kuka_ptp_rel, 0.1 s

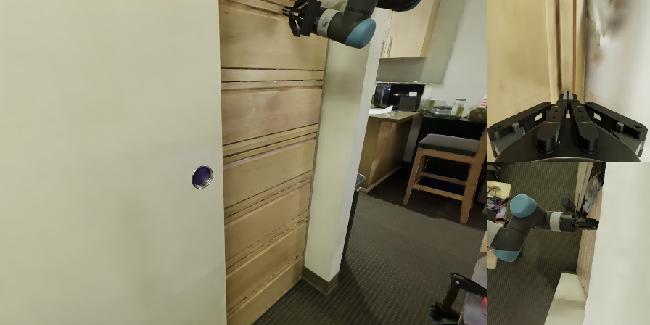R joints -198 -71 93 -42 73 97, 783 -40 935, 94 0 34, -34 0 94, 1. Camera 190 708 734, 69 -63 -35, -68 -74 1

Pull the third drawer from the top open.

PTP_REL {A1 -0.32, A2 0.36, A3 2.94, A4 -3.29, A5 -0.33, A6 0.02}
GRIP(31.1)
